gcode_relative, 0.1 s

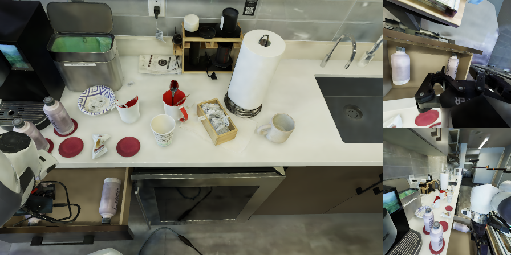R 257 271 218, -11 28 -96, -21 93 29, 78. Camera 13 -203 1047, 56 -3 -82, 2 -100 5

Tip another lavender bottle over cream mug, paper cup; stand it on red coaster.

G91 G1 X8.8 Y4.5 Z-10.2 A-0.1 B-0.6 C-1.7 S77.6
